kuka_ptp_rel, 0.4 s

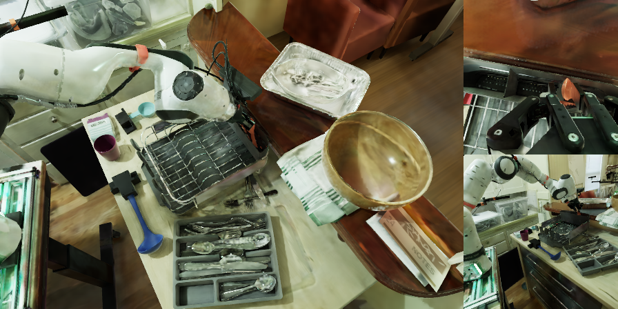R joints 17 43 -11 -84 37 155 134, 832 139 194, 51 24 -82, 45 -89 3, 26. Camera 636 -406 960, 13 49 -86, 97 -25 1

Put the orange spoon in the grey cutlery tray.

PTP_REL {A1 -0.44, A2 -0.11, A3 0.47, A4 0.01, A5 -0.21, A6 -0.06, A7 -0.19}
GRIP(23.0)
